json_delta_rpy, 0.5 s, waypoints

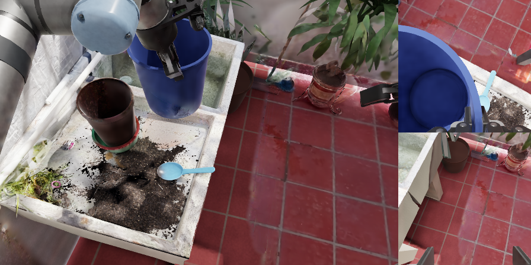R 376 -377 421, 48 -3 -88, -2 -100 3, 87. L 485 57 426, 11 -24 -97, -98 -17 -7, 13. Camera 1 42 884, 57 -4 -82, -7 -100 0

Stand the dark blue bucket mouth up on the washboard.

{"right": {"grip": 1.00}, "left": {"position": {"x": 11.7, "y": -1.2, "z": -174.7}, "rotation": {"roll": 0.0, "pitch": 0.0, "yaw": 0.1}, "grip": 0.00}}
